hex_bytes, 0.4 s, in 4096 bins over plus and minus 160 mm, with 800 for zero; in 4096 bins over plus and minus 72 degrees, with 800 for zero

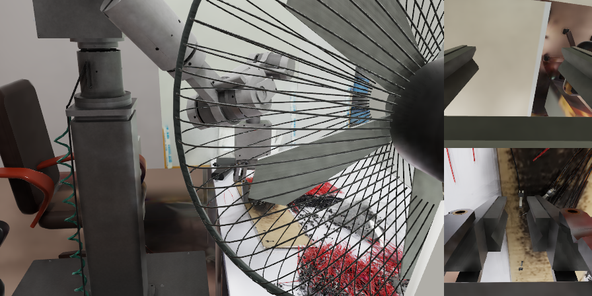R 78 442 973, 0 100 1, 100 0 9, 19. L 80 202 1485, -7 100 2, -98 -7 -16, 74. Camera 476, 0 30 95, 100 0 0

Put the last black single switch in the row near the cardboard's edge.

8088078387FF7FF80FB9B800800800800800800025
